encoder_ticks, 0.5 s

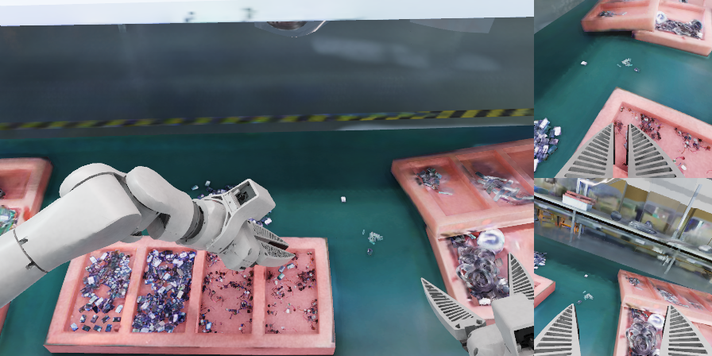R joints -156 6 5 -167 -21 -23 17, 360 -258 164, 93 0 -37, 12 -94 31, 119. L joints 46 57 48 -126 -51 60 -22, 474 12 60, 25 -59 -77, -92 -39 0, 17. Camera 10 46 796, 66 -1 -75, -3 -100 -1
270,2119,2104,142,1811,1785,2239,119,2566,2698,2590,616,1473,2734,1802,17

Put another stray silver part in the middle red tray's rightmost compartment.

270,2119,2104,142,1811,1785,2239,119,2514,2726,2595,710,1509,2683,1706,18
